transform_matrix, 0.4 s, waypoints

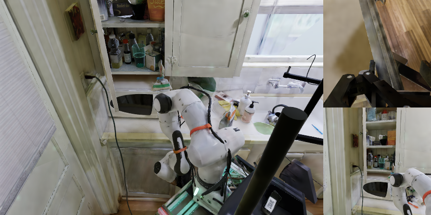R 122 -81 -261, -42 -54 -73, -55 79 -27, 70. Camera -235 494 940, 60 -51 -62, -65 -76 0
matrix: -0.724 -0.545 -0.423 0.122 -0.286 0.795 -0.536 -0.081 0.628 -0.267 -0.731 -0.261; gripper: 0.070

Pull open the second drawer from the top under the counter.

matrix: -0.712 -0.505 -0.487 0.110 -0.281 0.841 -0.462 -0.064 0.643 -0.193 -0.741 -0.255
